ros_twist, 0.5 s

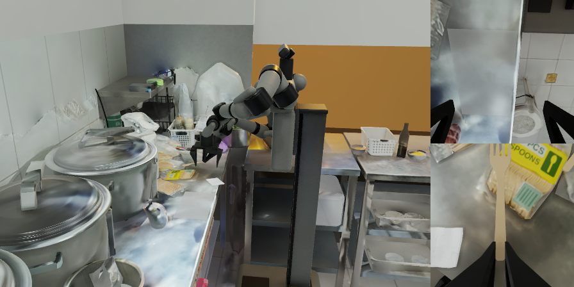R 363 -56 80, 43 32 -84, 59 -81 -1, 9. L 307 196 168, 1 2 -100, -100 -4 -1, 89. Camera 19 1730 833, 15 -93 -34, -99 -16 0

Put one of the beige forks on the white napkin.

right_twist: {linear: {x: -0.085, y: 0.038, z: -0.004}, angular: {x: -0.02, y: 0.00, z: 0.41}}
right_gripper: {position: 0.006}
left_twist: {linear: {x: 0.000, y: 0.000, z: 0.000}, angular: {x: 0.00, y: 0.00, z: 0.00}}
left_gripper: {position: 0.089}
